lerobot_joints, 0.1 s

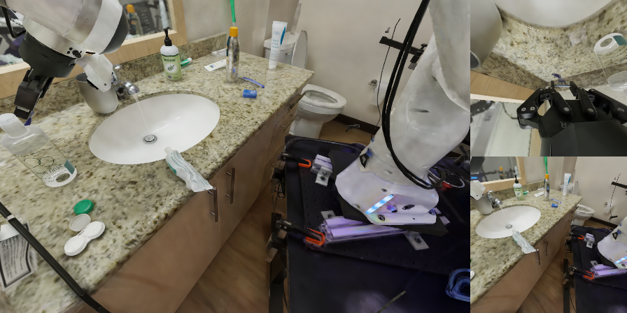R joints -17 38 24 -97 45 168 -77, 804 59 115, 59 37 -72, -52 85 1, 40. Camera 301 339 355, 9 -70 -71, -98 -17 5
{"j1.pos": -17.1, "j2.pos": 38.3, "j3.pos": 24.5, "j4.pos": -97.5, "j5.pos": 45.1, "j6.pos": 168.0, "j7.pos": -76.8, "grip.pos": 47}

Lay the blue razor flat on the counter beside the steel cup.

{"j1.pos": -19.1, "j2.pos": 42.4, "j3.pos": 27.4, "j4.pos": -94.8, "j5.pos": 46.3, "j6.pos": 170.4, "j7.pos": -81.1, "grip.pos": 1}
